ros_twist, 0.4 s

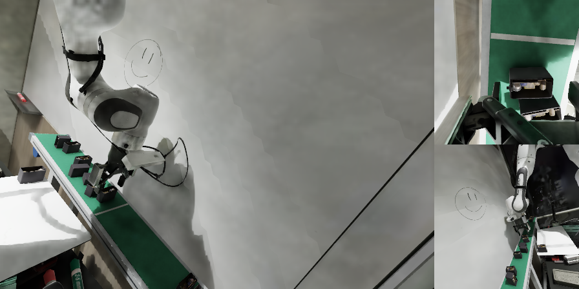R 465 -22 94, 0 0 -100, -100 -4 0, 77. Camera 92 -425 511, 91 34 -23, 41 -79 45

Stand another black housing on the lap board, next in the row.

twist: {linear: {x: 0.000, y: 0.000, z: -0.029}, angular: {x: 0.00, y: 0.00, z: 0.01}}
gripper: {position: 0.066}
